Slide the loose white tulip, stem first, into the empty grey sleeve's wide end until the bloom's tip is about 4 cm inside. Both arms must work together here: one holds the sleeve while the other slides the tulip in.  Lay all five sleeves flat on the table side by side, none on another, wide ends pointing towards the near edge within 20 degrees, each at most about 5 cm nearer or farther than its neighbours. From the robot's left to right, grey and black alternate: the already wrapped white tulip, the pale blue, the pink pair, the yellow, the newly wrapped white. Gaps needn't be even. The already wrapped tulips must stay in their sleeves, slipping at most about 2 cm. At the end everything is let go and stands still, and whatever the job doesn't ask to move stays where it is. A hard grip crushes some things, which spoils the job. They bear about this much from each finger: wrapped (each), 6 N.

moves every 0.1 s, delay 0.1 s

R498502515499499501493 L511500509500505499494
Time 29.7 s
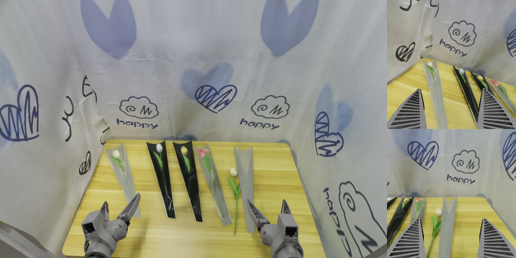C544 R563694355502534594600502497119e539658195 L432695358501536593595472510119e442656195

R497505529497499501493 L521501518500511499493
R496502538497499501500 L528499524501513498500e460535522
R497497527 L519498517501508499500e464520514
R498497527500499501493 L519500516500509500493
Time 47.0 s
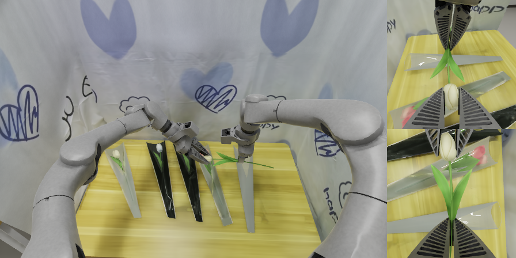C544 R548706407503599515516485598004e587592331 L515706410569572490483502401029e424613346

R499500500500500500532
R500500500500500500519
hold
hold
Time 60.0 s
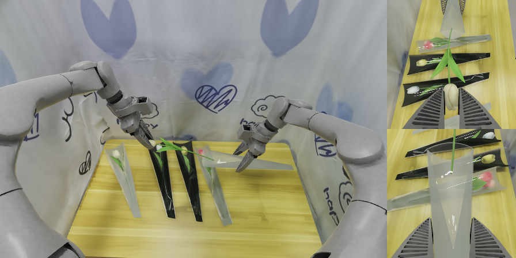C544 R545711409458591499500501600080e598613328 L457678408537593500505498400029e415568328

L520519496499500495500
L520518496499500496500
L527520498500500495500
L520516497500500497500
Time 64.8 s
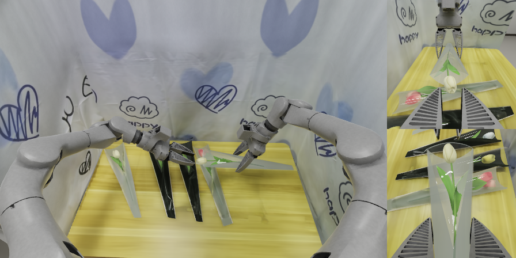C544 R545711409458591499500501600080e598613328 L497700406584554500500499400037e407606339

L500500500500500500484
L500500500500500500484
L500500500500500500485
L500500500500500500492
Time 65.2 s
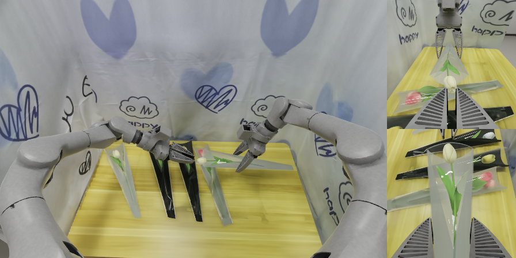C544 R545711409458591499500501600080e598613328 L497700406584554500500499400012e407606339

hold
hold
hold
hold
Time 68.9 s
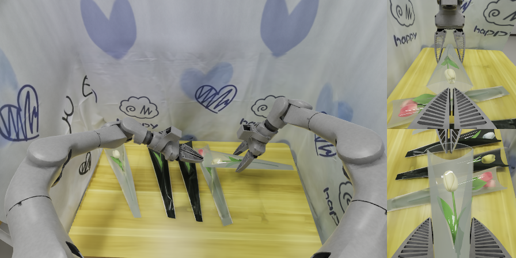C544 R545711409458591499500501600080e598613328 L503701407583556500500500400006e409606340

L477493499505504505512e488494492
L472497498506506508512e489491492
R498501493500492499500 L471499497508508511519
R497502485500484498500e492498505 L473501498510510513514
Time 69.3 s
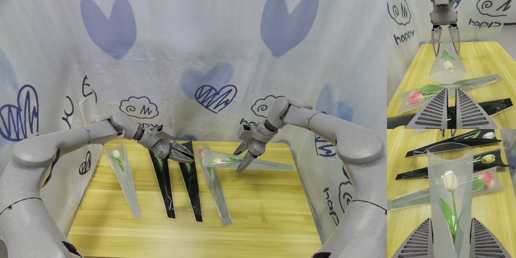C544 R545711408459591498498501600080e597613329 L495700406578562499494506400019e405603338

R497504481501480498500e491499506 L477497498510512513518
R499503481501479497500 L477497497510513513513
R502502481501479497500 L477497498510514512517
R504504480500479497500 L477497497509514512512
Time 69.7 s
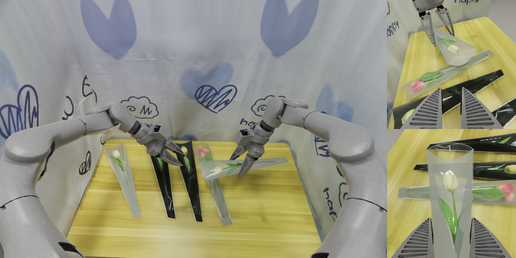C544 R543712400464592487468500595080e594613330 L483700405564577496473518405044e406596336

R508505479501480498500 L477498498509513512516
R509505479501480498500 L477497498510514512511
R512504477501479498500 L477496497509515512516
R515504477501479498500e499492500 L477495496508515512511
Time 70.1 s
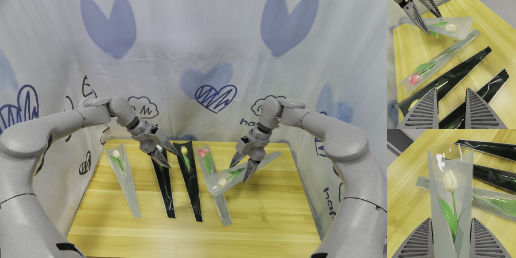C544 R546713392472594480442500582080e593613331 L473700404549587496453523415064e407591335

R518504476501480498500e501489499 L476495497508515512513e499489495
R515499480502480499500 L476495497508515511508e498489495
R520500479502479498500 L476496496507515511511
R524502477502479499500 L475495496507515512508
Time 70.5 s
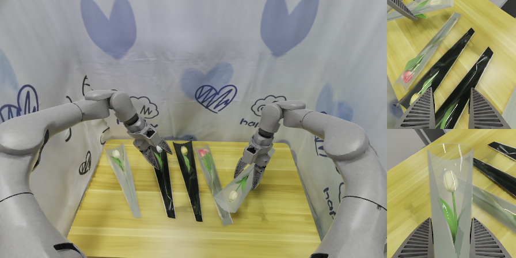C544 R553715382481595474421501562080e595610330 L463699404534594498434523429078e407586334

R526502476502480499500 L476494497507516512511
R529502476502480499500e508482493 L475494497507516511508
R530501477502481500500e509482492 L476494496507515511510
R528498479502481500500 L477494496506514511507
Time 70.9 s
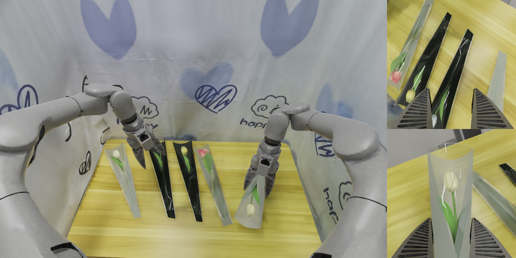C544 R563717374489596473408501540080e598607328 L454698403520598501419518444090e407582332

R519499485501488500500 L485495498504510507500
R520501484501489500500 L484495498504510507500
R526502482502486500500 L479495497505512510500e503485493
R519501485501489501500 L484495498504509508500e505485494
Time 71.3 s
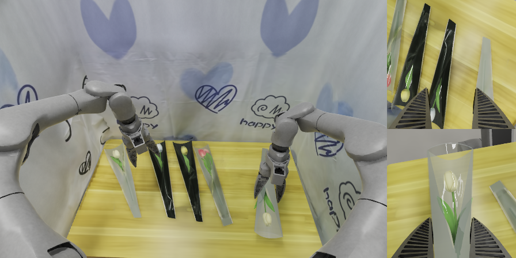C544 R574718365497597474402502517080e602606324 L445697402507600507409509460094e407578329

R514509488501491501500 L484491499504511508500
R516517489501491501500 L478492498505513510500
R511514489500495501500 L485495497503509507500
R504515492 L495497498501504503500
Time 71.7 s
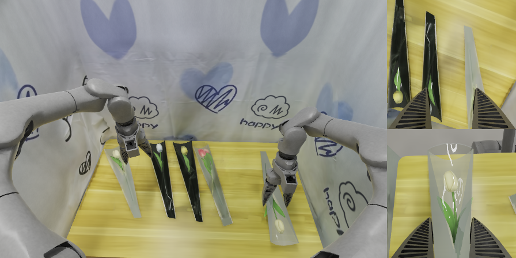C544 R580722361499597475400501507080e606608321 L439694402498599512404501473094e407574327

R500517497 L498499499
R501519498500499500500
R501516499 L498500499
R501509500 L498500499
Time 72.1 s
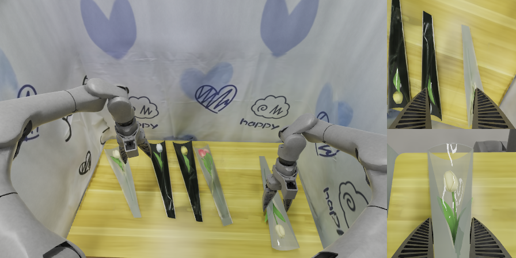C544 R580728360500597475400501504079e606612320 L439694402498599512404501473094e407573327

R501507501 Le505495500
R501507503 Le506494500
R501508502 L502498501
R501507502
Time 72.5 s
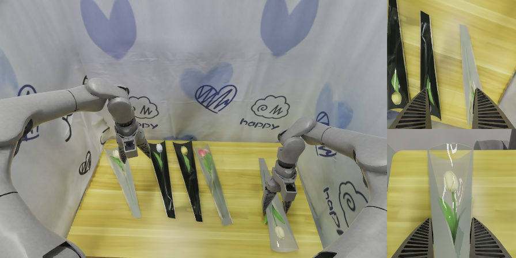C544 R580731360499597475400501505079e606614320 L438694402497599512403500474094e408572327

R500506502
R500506502
R500506502
R501505502
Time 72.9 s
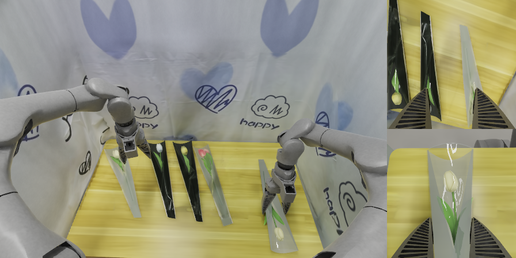C544 R580733360499597475400501505079e606615321 L438694402497599512403500474094e408572326

R501503502
R500501503e498497502
R500501503e498496502
R503500503
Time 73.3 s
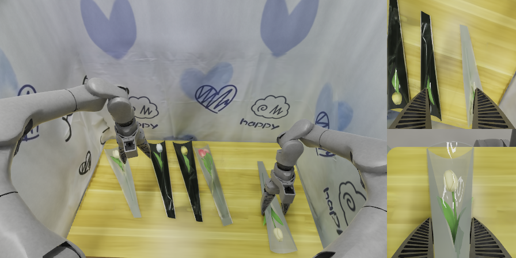C544 R580733360499597475400500505079e606615321 L438694402497599512403500474094e408572326

R502500502
hold
hold
hold
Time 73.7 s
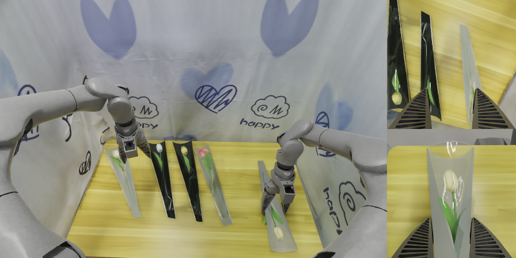C544 R580733361499597475400501505079e605614321 L438694402497599512403500474094e408572326

hold
hold
R500500500500500500514
R500500500500500500514
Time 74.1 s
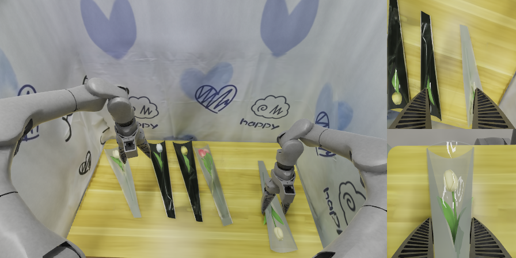C544 R580733361499597475400501505083e605614321 L438694402497599512403500474094e408572326

R500500500500500500510
hold
hold
hold
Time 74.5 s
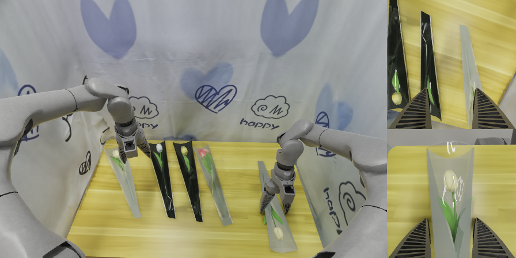C544 R580733361499597475400501505092e605613321 L438694402497599512403500474094e408572326

hold
R496483503
R491465507501499500500
R478462516504497502500
R470469521505496502500
R466480524505496502500
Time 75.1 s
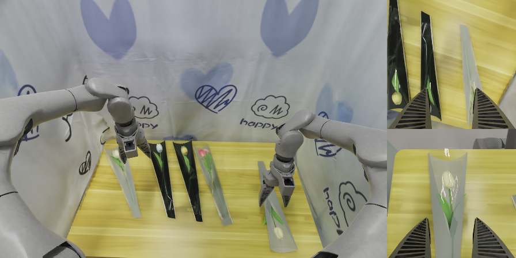C544 R575722366500598479400501503092e604608322 L438694402497599512403500474094e408572326

R465488525506496502500
R467493523505497502500
R467495522505496502500
R466498523505496502500
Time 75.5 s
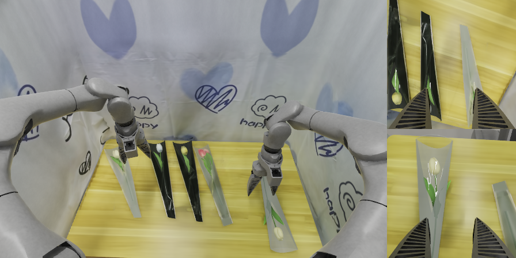C544 R564718376499599487400499498092e599605327 L438694402497599512403500474094e408572326

R468500522505496502500
R469500522505496501500
R469500522505496501500
R468501522505496501500
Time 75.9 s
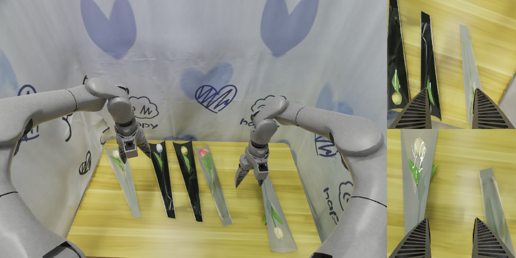C544 R552718386499600494400498492092e593606331 L438694402497599512403500474094e408572326

R468501522505497501500
R468501522505497501500
R468501522505496501500e480512510
R468502522504496501500e480514510
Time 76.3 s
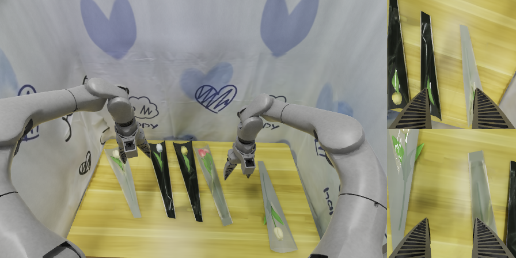C544 R541717397498600502401498488092e585608335 L438694402497599512403500474094e408572326

R470504520504496501500
R470504518504496501500
R468504519504496501500
R468506521505496501500
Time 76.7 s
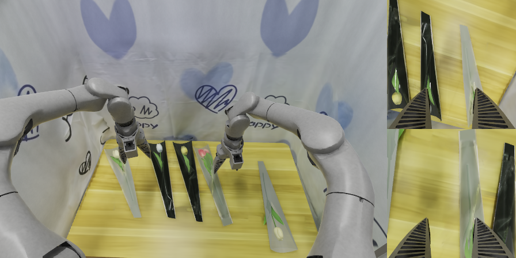C544 R531718406498600509401499483092e577612339 L438694402497599512403500474094e408572326

R469506518504496501500
R479505510502498501500
R482505507502498501500
R484506508502498501500
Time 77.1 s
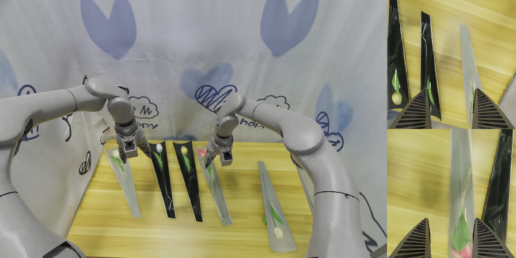C544 R523720413497599514402500480092e569615341 L438694402497599512403500474094e408572326

R483505508502498501500
R485505506
R487504504501499501500
R489504501
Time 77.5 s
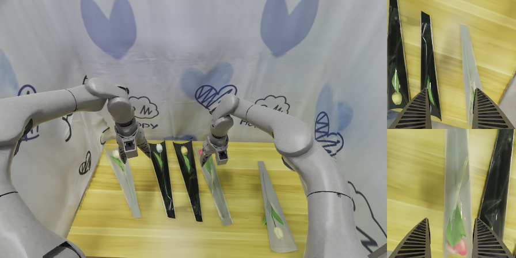C544 R519722417497599517402500478092e565617342 L438694402497599512403500474094e408572326

R491503501500499501500
R491502501500498501500
R492502499
R492502499500499501500
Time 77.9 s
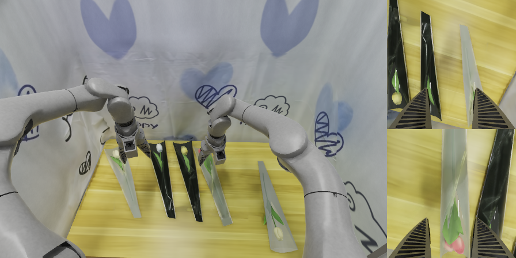C544 R517722419496598518403500477092e563618342 L438694402497599512403500474094e408572326

R493503500
R494502500
R495501498
R496501496
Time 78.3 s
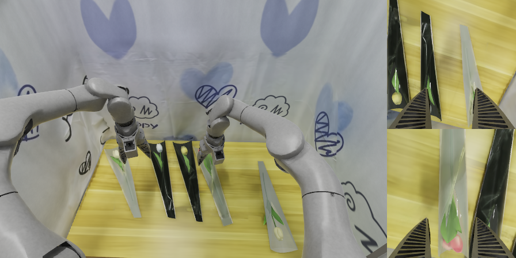C544 R516723420496598519403500477092e561619343 L438694402497599512403500474094e408572326

R497501496
R497501496
R497501496
R498501497
R499501498
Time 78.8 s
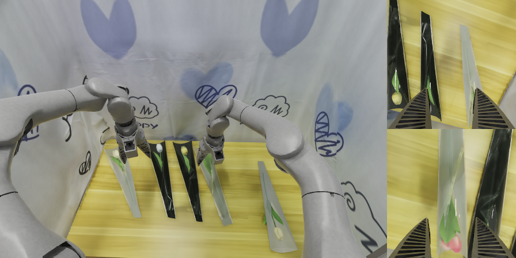C544 R515723419495598518403500477092e561619343 L438694402497599512403500474094e408572326

hold
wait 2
R500509500500500500492
R501516500501500500492
R501515500501500500495
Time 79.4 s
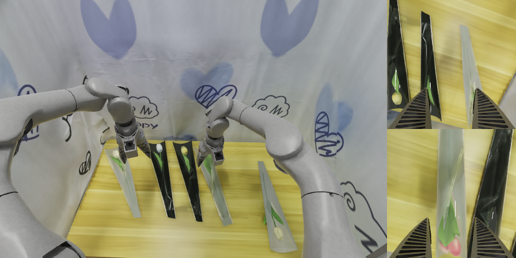C544 R515726418495598518403499476083e561621342 L438694402497599512403500474094e408572326

R502513501
R504513502
R504512502
R503510501
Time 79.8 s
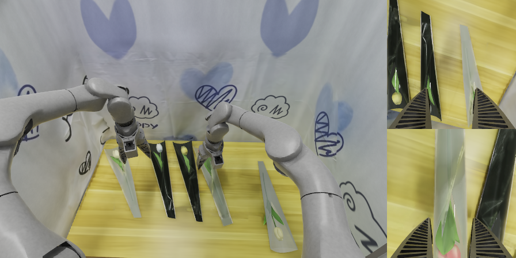C544 R515730418494598518403499476083e561623342 L438694402497599512403500474094e408572326

R503506502
R503506502
R503506502
R503507502
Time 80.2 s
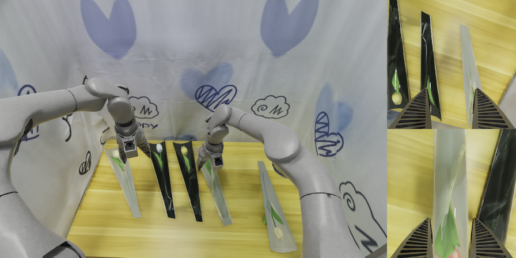C544 R515732418494598518403499476083e561624342 L438694402497599512403500474094e408572326

R502507502
R502507502
R503505502
R503503503
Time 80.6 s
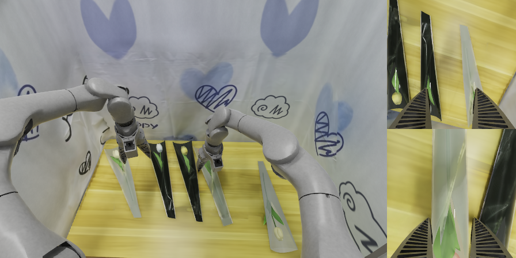C544 R514734418494598518403499476083e561625342 L438694402497599512403500474094e408572326

R503501503
R503501502
R504502501
R504501501
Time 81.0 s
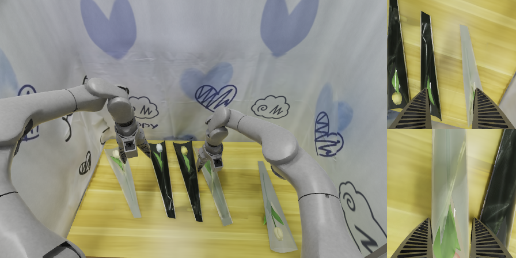C544 R515734418495598518403499476083e561625342 L438694402497599512403500474094e408572326

R502500501
R502500501
hold
hold
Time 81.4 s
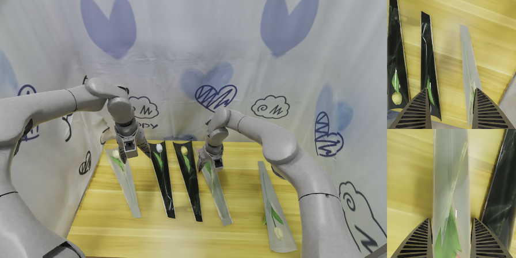C544 R515735418495598518403499476083e561625342 L438694402497599512403500474094e408572326

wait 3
R500500500500500500491
R499500500500500500491
hold
hold
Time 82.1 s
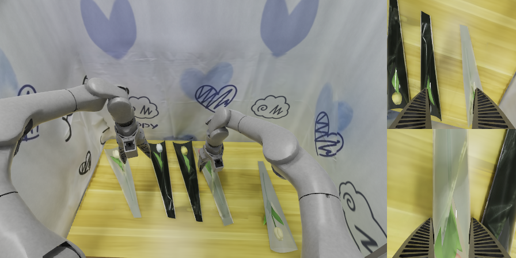C544 R515735418495598518403500476076e561625342 L438694402497599512403500474094e408572326

hold
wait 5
R501478496
R503456491
R502451492501495501500
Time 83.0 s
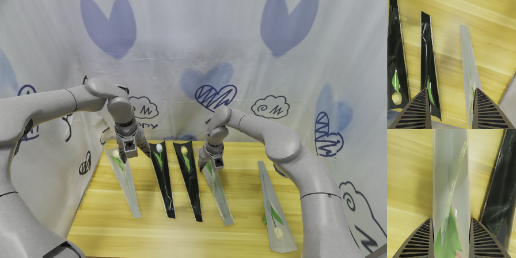C544 R516728416496598518403500476076e564621342 L438694402497599512403500474094e408572326

R501458493501492501500
R502474489500486500500
R501486488500482500500
R501494485500480500500
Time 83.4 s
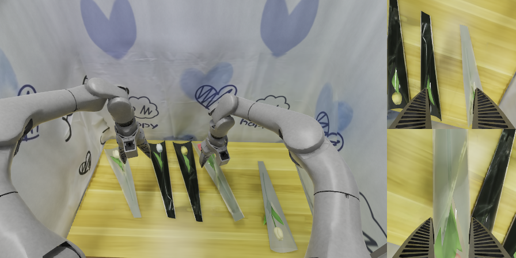C544 R517717412493598518409500459076e570612341 L438694402497599512403500474094e408572326

R501497485500480501500
R501498485499480501500
R501498484499480500500
R500498484499480500500
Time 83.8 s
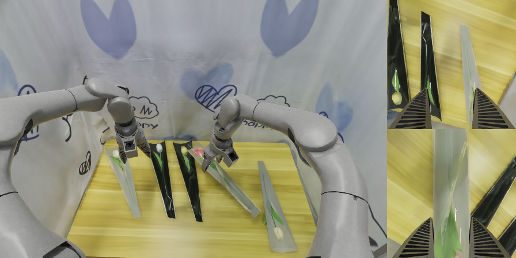C544 R517717407488598515424500435076e575610340 L438694402497599512403500474094e408572326

R500497485499480500500
R501497486500480500500
R502499486500479501500
R501499486500479501500
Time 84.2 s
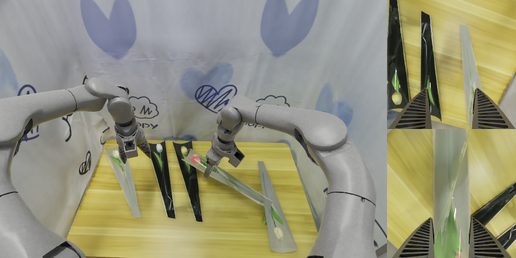C544 R518717401484598510446500416076e578607338 L438694402497599512403500474094e408572326

R501498487500480501500
R500497488500480500500
R501497488501480500500
R500498487501479501500
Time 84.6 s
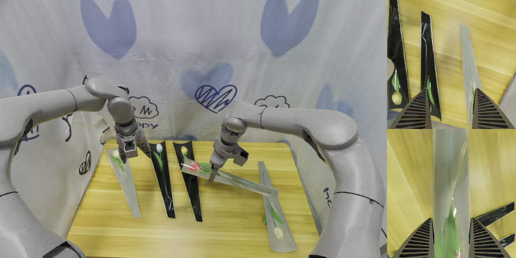C544 R518717396482598505472500404076e582603336 L438694402497599512403500474094e408572326

R501498486500479501500
R501498487500479500500
R500498487500480500500
R500498486500480501500
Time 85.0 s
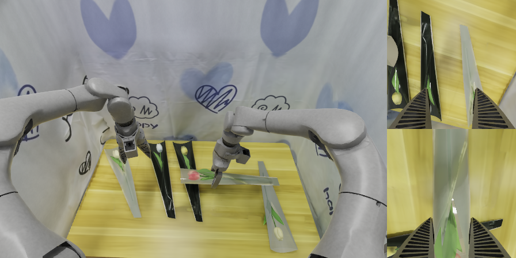C544 R519717390482598499501499400076e585600335 L438694402497599512403500474094e408572326

R501498486500479501500
R502498486500479500500
R502499486500479500500
R502499486500479500500
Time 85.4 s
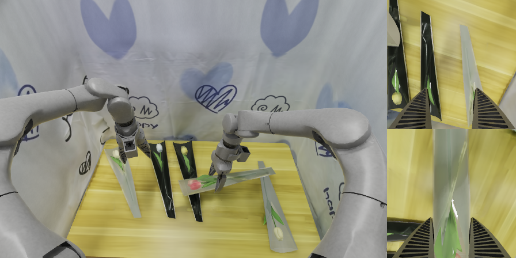C544 R519717385482598494530499404076e587599333 L438694402497599512403500474094e408572326

R502499486500479500500
R502499485500479500500
R502500485500479500500e496489499
R502500485500479500500e493487500
